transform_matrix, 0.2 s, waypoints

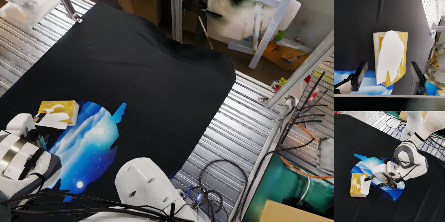R 4 536 72, 66 43 -61, 52 32 79, 81. Camera 12 -28 859, 33 25 -91, 55 -83 -3
matrix: -0.536 0.521 0.664 0.004 0.844 0.325 0.426 0.536 0.006 0.789 -0.614 0.072; gripper: 0.081

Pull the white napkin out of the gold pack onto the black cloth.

matrix: -0.534 0.520 0.667 0.022 0.845 0.325 0.424 0.548 0.003 0.790 -0.613 0.056
